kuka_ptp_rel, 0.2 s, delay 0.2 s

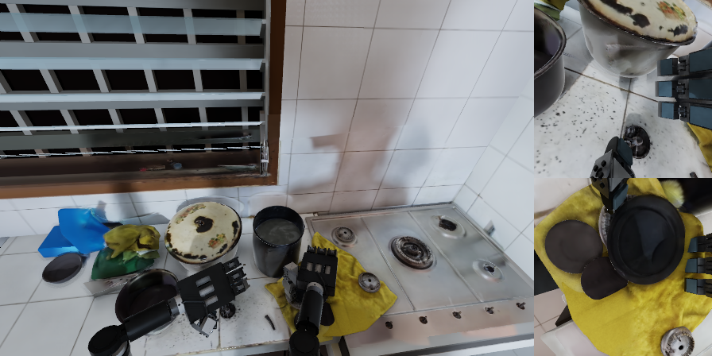R joints 116 -94 -133 -48 111 -72 -89, 476 -128 40, -21 4 -98, -54 83 15, 114, tips -112 -42 144, -161 -173 130, -136 -196 129, -109 -214 122. L joints -65 -94 -111 100 -90 -56 -42, 418 138 68, 34 30 -89, 91 -37 22, 67, tips -110 59 136, -127 135 137, -100 152 137, -75 171 129. Torso joints 137. Base. Camera 39 2 823, 79 0 -61, 1 -100 1

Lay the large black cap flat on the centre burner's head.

R: PTP_REL {A1 -0.84, A2 0.68, A3 -0.51, A4 -1.35, A5 -0.19, A6 0.70, A7 -0.02}
L: GRIP(65.6)
